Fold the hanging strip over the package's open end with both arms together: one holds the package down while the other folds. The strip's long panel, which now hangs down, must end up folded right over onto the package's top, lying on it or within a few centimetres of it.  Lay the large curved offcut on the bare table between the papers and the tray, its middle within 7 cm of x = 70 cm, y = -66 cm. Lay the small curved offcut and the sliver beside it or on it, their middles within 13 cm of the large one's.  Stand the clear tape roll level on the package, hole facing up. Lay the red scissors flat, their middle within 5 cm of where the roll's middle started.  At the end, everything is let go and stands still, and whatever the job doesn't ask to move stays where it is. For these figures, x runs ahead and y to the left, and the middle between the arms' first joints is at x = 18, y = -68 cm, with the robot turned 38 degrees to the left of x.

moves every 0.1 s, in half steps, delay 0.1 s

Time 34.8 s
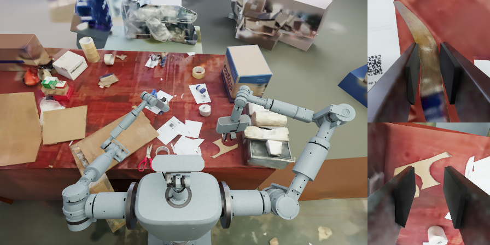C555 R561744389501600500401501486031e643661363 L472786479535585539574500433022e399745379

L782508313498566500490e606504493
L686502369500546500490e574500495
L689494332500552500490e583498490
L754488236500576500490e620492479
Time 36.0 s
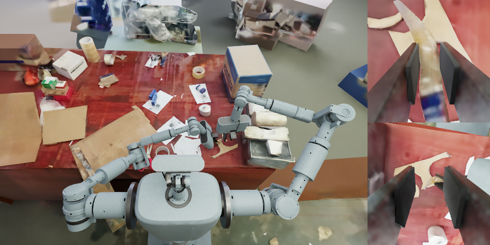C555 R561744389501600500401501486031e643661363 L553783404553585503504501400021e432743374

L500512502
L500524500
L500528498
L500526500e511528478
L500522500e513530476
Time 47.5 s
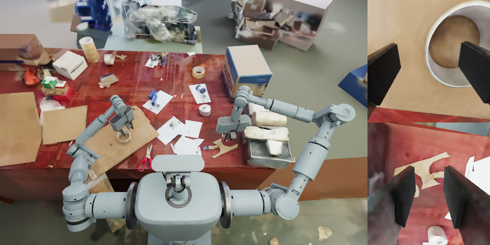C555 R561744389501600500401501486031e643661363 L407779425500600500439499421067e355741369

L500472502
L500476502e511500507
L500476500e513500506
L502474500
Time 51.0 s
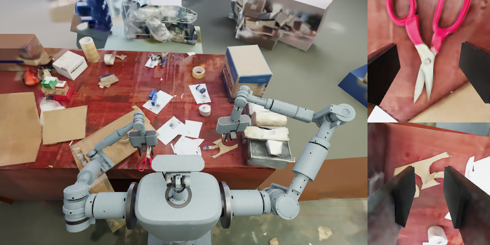C555 R561744389501600500401501486031e643661363 L442785386502598479400500492067e375754370

L500504498
hold
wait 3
L500512500
L502524498
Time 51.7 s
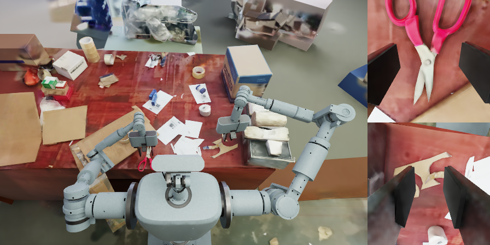C555 R561744389501600500401501486031e643661363 L442786386501598479400500493067e375755369

L502528496
L502520498
L500516500
L500520500
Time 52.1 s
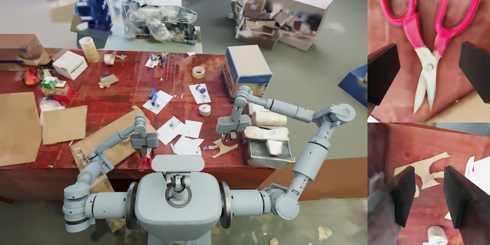C555 R561744389501600500401501486031e643661363 L443791385502598479400500493067e375758367

L500520498e508522485
L500512498e510520487
L502508498
L500510500
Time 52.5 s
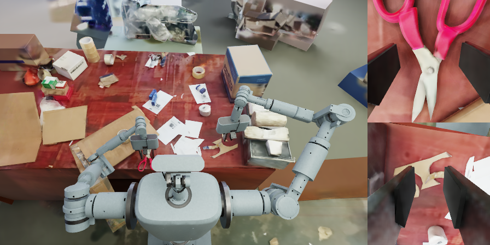C555 R561744389501600500401501486031e643661363 L443794385502598479400500493067e375760366

L500508500
L500506500
L500504500500500500491
L500502500500500500491e509512493
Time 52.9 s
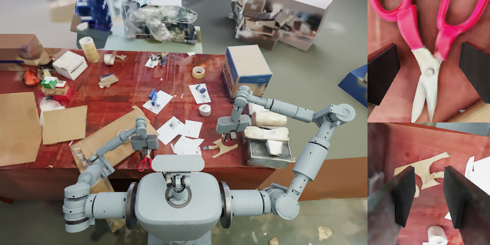C555 R561744389501600500401501486031e643661363 L443795385501598479400500493062e376761365

L500502500500500500460e509510493
L502502498500500500460
L500500500500500500460
L500500500500500500463
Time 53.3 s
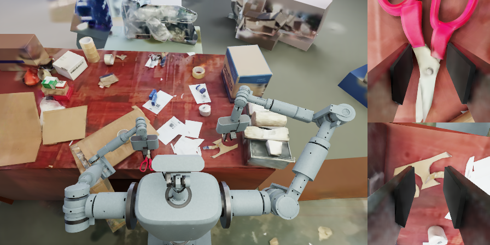C555 R561744389501600500401501486031e643661363 L443796386502598479400500493037e376762364

L500500500500500500463
L500500500500500500463
L500488500
L500476500
L500474500
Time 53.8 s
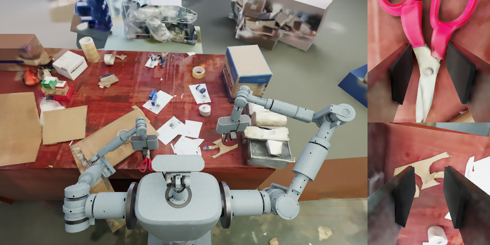C555 R561744389501600500401501486031e643661363 L443795385501598479400500493037e377762365

L500472502
L500480500
L502492500
hold
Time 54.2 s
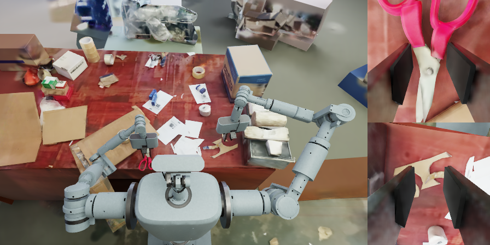C555 R561744389501600500401501486031e643661363 L443790385501598479400500493037e379760367

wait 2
L525500509e525500507
L583502522e583500516
L624502525e623498519
L605496516e600494514
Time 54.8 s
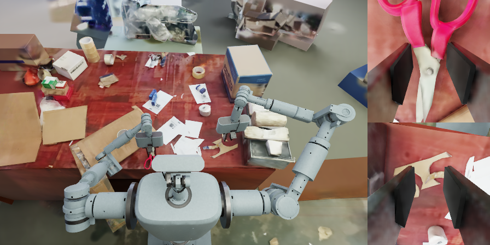C555 R561744389501600500401501486031e643661363 L454790388501598479400499492037e387760368

L547496504e543496505
L508498501
hold
hold
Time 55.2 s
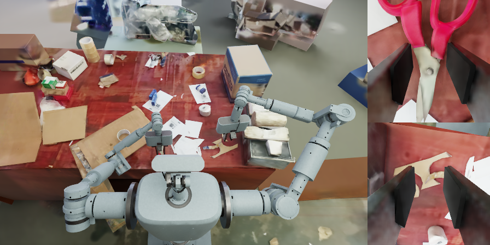C555 R561744389501600500401501486031e643661363 L464790389502598479400500493037e399760370

hold
L502512498
L504522498
L502524498
L500516498
L500510498
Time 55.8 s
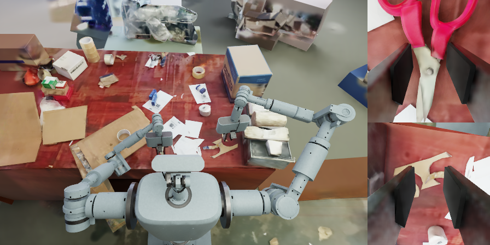C555 R561744389501600500401501486031e643661363 L464793389501598479400500493037e398761369

L500510498
L500506498500500500518e507510491
L500502500500500500518e509508493
L502500500500500500513
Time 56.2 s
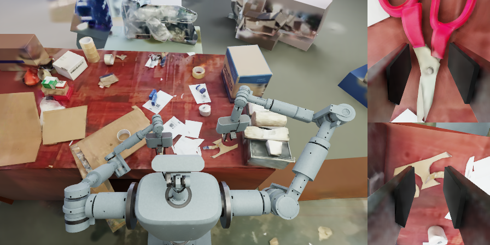C555 R561744389501600500401501486031e643661363 L464795389501598480400500492048e398762368

hold
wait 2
L500488500
L500476500
L500472500
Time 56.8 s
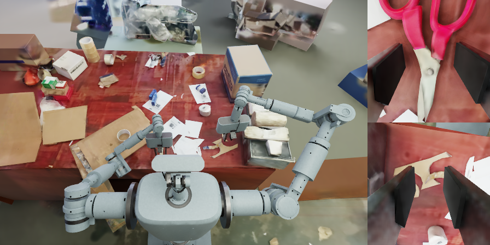C555 R561744389501600500401501486031e643661363 L464793389501598479400500493055e399762368

L500484500
L502484502500500500467
L500476500500500500467
L500472502500500500483
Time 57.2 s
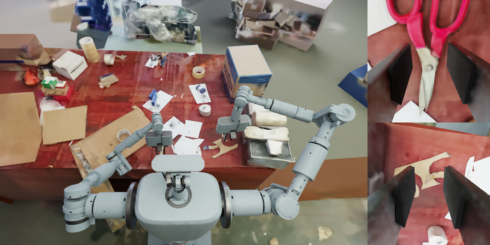C555 R561744389501600500401501486031e643661363 L464789389501598479400500493032e400760369

L500480502
L502492500
hold
hold
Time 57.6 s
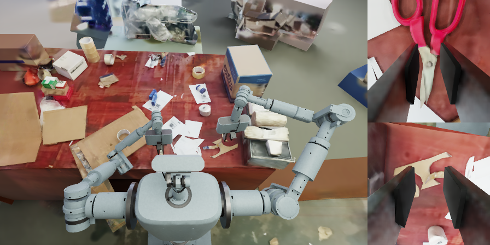C555 R561744389501600500401501486031e643661363 L464786389501598479400500493023e401759370

hold
L486498502498500498500e488502499
L452494500491500495500e461504497
L407488497483498492500e428508491
L371478498476498489500e403506484
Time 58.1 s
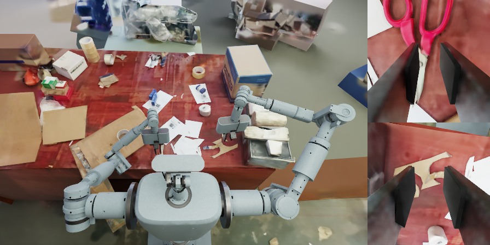C555 R561744389501600500401501486031e643661363 L454784389505596472400503493022e392759369

L344464495478498483500e382502476
L331450486481498478500e371496467
L324440477487502477500e368488460
L329432472495502478500e374480455
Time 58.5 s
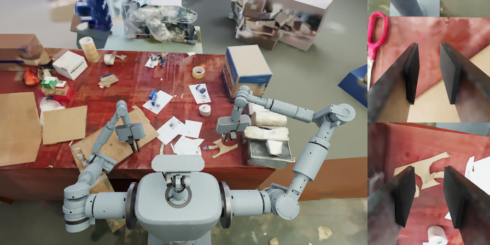C555 R561744389501600500401501486031e643661363 L424775386517590459401515493022e371759364

L345432466502502480500e387476451
L369438466506504483500e408476455
L404452469507504489500e433480464
L445472480505502493500e461486477
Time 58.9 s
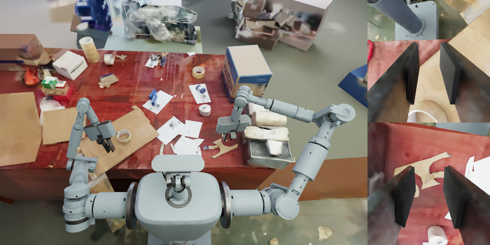C555 R561744389501600500401501486031e643661363 L393761379528587459404529496022e350755355

L479490494e485496492
L496498498
hold
hold
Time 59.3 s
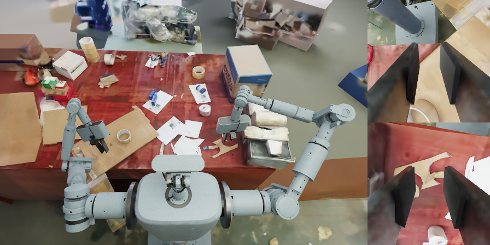C555 R561744389501600500401501486031e643661363 L388759377529587460405531498022e345754351

hold
L496506497496498498500e497504492
L484520486485490494500e487516473
L468536472472478485500e475530445
L450550456461468479500e462538418
L435556443455460475500e455538397
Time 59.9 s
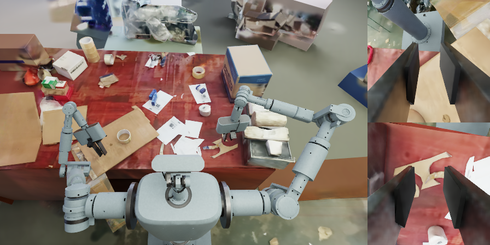C555 R561744389501600500401501486031e643661363 L382765371544575450410538478022e340758341

L421556433450454474500e451532381
L409550428450448472500e448518369
L403540427454442471500e449504365
L395526428461440475500e452490369
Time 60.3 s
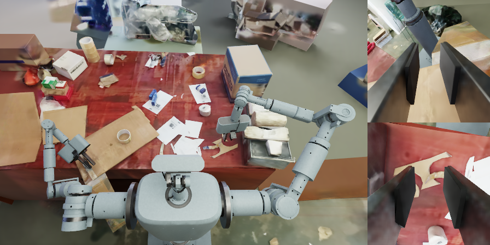C555 R561744389501600500401501486031e643661363 L363775357577543453437540433022e330762316

L393514432467442480500e457476378
L396502438474446483500e463468394
L403494445478452489500e469464411
L416488458485460492500e473464431
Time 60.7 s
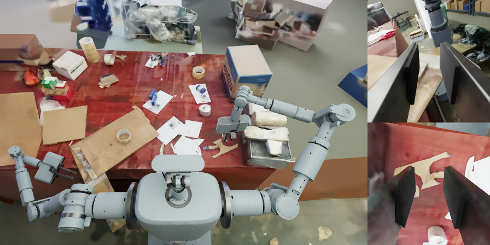C555 R561744389501600500401501486031e643661363 L341776344596524483476530408022e322758294

L438488469491470495500e482470450
L464492484496482498500e491482473
L487498494498494500500e497492490
hold
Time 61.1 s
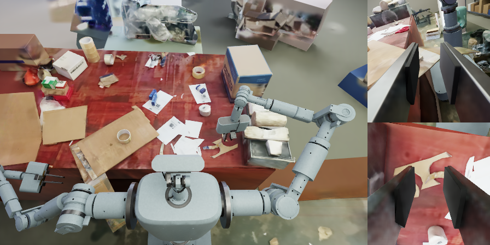C555 R561744389501600500401501486031e643661363 L332774340598521496491526404022e319753285

hold
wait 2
L508512497498498498500e503504492
L529546490494494497500e512512466
L553588475487488494500e523520437
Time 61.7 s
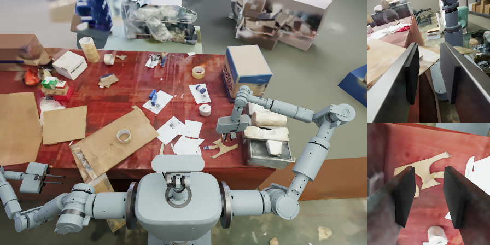C555 R561744389501600500401501486031e643661363 L335778340598520499494524403022e321754280

L573618453481482492500e533522407
L586630431477478493500e541514388
L588624413475478495500e544502382
L583608405475478497500e543490388
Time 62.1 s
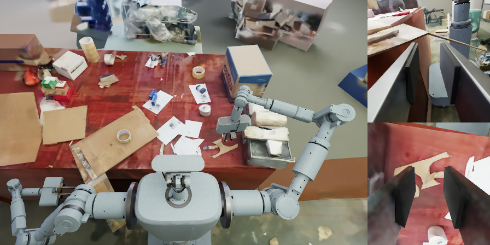C555 R561744389501600500401501486031e643661363 L349802331598517510508512401022e326757264

L566578415479482496500e535484407
L539544443488490497500e522486445
L515516474496496498500e507492477
L503502494
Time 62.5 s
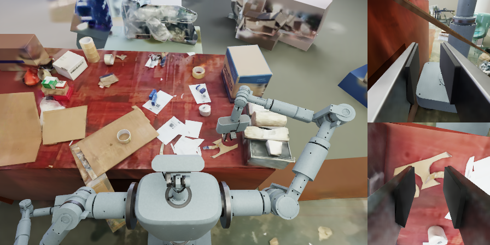C555 R561744389501600500401501486031e643661363 L361816317597517519520500402022e333755248

hold
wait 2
R489506509502498502500e495504507
R458518537507492505500e475508523
R416536571511484511500e445516545
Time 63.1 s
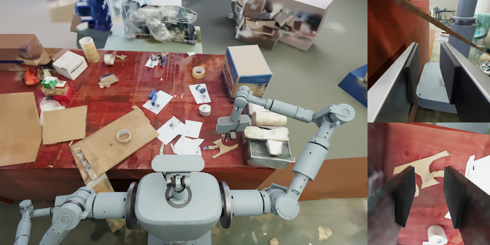C555 R558746393499600502401499483031e639663366 L361816317597516520520500402022e333755247

R375556596518476514500e417528564
R338572608522468515500e392544575
R302582609526462519500e370558578
R276588596531458520500e355574570
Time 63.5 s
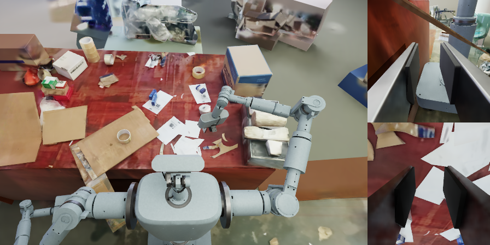C555 R523759417483597518409491460031e619672379 L361816317597516520520500402022e333755247

R257588574533454520500e346586557
R252582544533452522500e344592539
R252574512531452522500e349592520
R264558484531454522500e357588503
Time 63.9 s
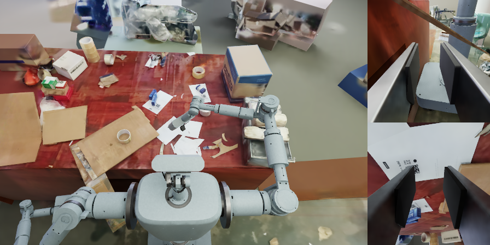C555 R470776430457585532431492428031e589689388 L361816317597516520520500402022e333755247

R292542467529460521500e376580491
R327530450524466517500e395566482
R374518457518476514500e423548481
R428508470509486507500e456528487
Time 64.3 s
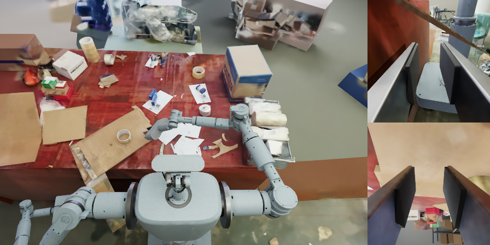C555 R432782422437571533452499412031e567702387 L361816317597516520520500402022e333755247

R474504487502494502500e483510494
R493500495
hold
hold
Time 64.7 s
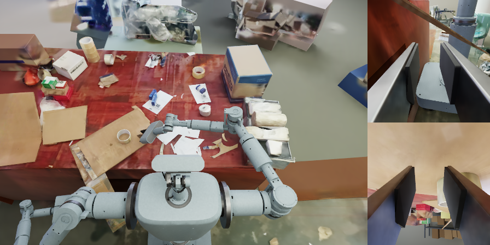C555 R428782420436570532455500411031e563705385 L361816317597516520520500402022e333755247

hold
R500508502500500500469 L511500507500500500478
R500516502500500500469 L520498514500500500478
R500518500500500500487 L524496513500500500494
R500518498 L524498513
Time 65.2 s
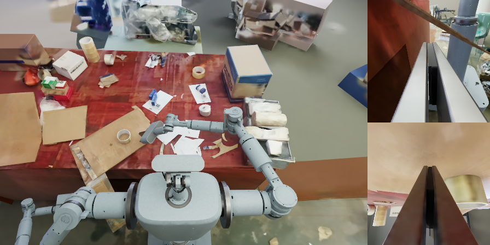C555 R428785421436570532455500411000e563706385 L364815319597517519520501402000e333755247

R500518498 L524498513
R500518500 L524496513
R500518500 L524498513
R500512500 L515498508
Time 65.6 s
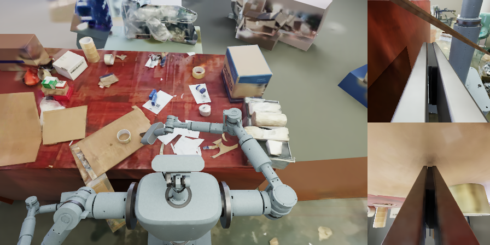C555 R429788421436570532455500411000e562708385 L369815322597517520520501402000e335756246

R500506498 L515492504
R500504498 L519486504
L520484502
R500502500 L522484501
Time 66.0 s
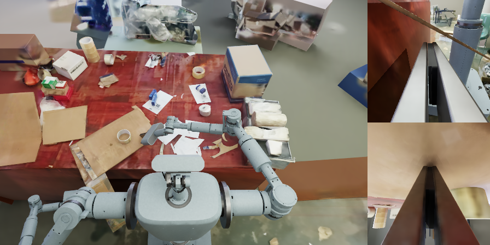C555 R429789421436570533455500411000e562709385 L373813323597517519519501402000e336756244

R500504500 L523484503
L523482503
L522484501
R500504500 L518486502
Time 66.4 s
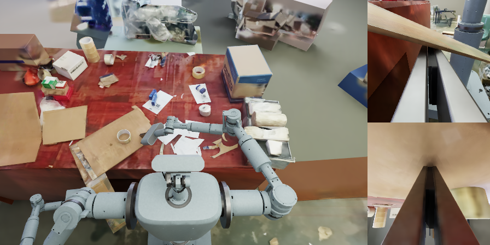C555 R428789421436569533455500411000e562709385 L378809324597517519519501402000e337755241

L512480499
L507474495
Re496490500 L505474493
Re496490500 L505474495
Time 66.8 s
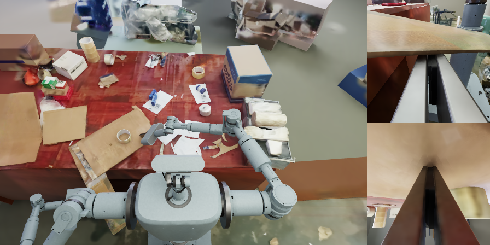C555 R428789421435569533455500411000e562709385 L380804323597517519519501402000e338753238

L505474495
L505474493
L505474493
L505476495
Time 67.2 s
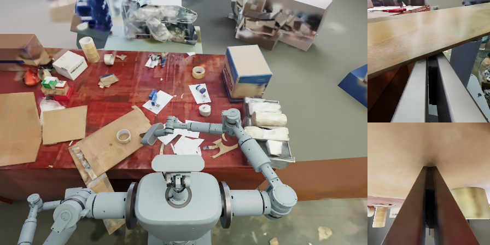C555 R428789421435569533455500411000e562708385 L381798323597517520520501402000e338750235

L500476500
L497474504
L497474504
L497474504
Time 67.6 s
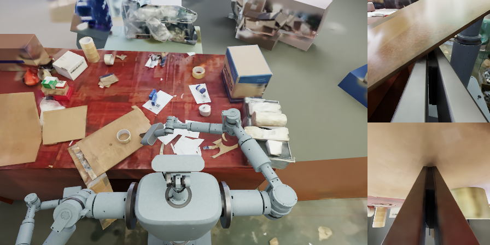C555 R428789421435569533455500411000e562708385 L381794323596517520520501402000e338748234

L495472505
L495472507
L497474506
L497476504
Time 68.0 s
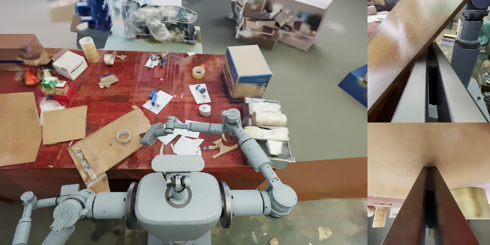C555 R428789421435569533455500411000e562708385 L380787325596517520520501402000e337746234

L493478509
L490480513
L490480515
L490480515
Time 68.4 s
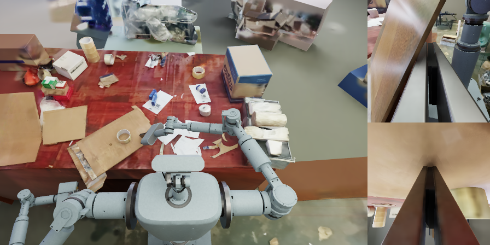C555 R428789421435569533455500411000e562708385 L379782327597517520520501402000e335745235

L490480515
L490478515
L490480515
L490480515
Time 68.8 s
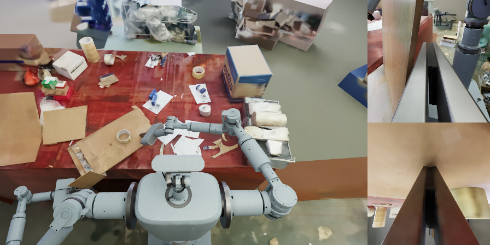C555 R428789421435569533455500411000e562708385 L377778329597517520520501402000e333744236

L493488509
L491494511
L486492518
L485490522
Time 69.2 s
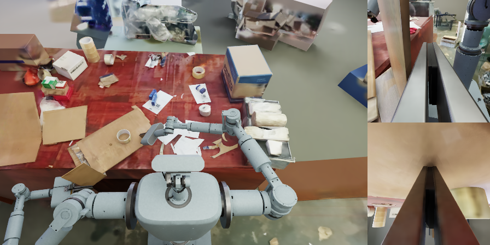C555 R428789421435569533455500411000e562708385 L374775333597517520520501402000e331743239

L487490522
L487492522
L485492522
L485490522
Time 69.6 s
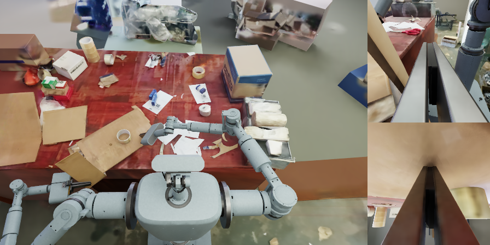C555 R428789421435569533455500411000e562708385 L371773337597517520520501402000e328743243

L485490522
L492494515
L492500515
L486502520
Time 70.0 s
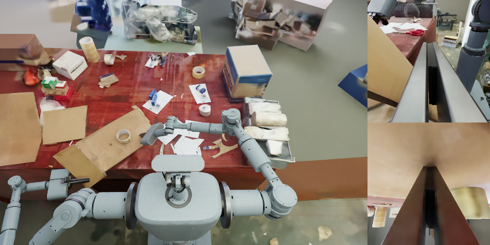C555 R428789421435569533455500411000e562708385 L369772341597517519520501402000e325743247

L485502522
L485502524
L485502524
L485502522
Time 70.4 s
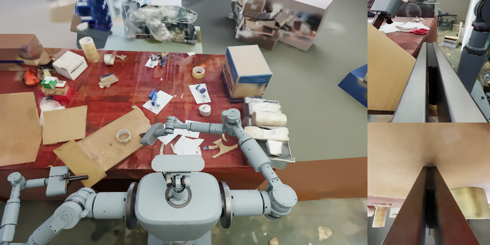C555 R428789421435569533455500411000e562708385 L365773346597517520520500402000e322742252

L485502522
L485502522
L487506522
L486512520
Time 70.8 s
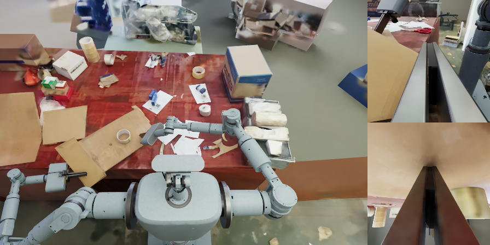C555 R428789421435569533455500411000e562708385 L362774351597517520520500402000e319742257

L486514520
L488516520
L488516520
L486514520
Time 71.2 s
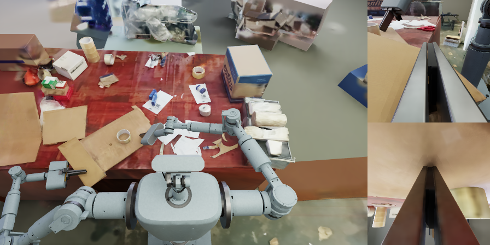C555 R428789421435569533455500411000e562708385 L359777355597516520520500402000e317742263

L486514520
L488514518
L492516515
L492520513
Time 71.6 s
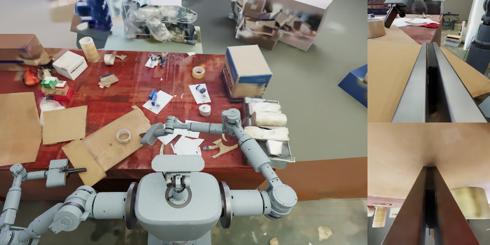C555 R428789421435569533455500411000e562708385 L357780359597516520520500402000e316743268

L492522513
L492522513
L492520513
L495518509
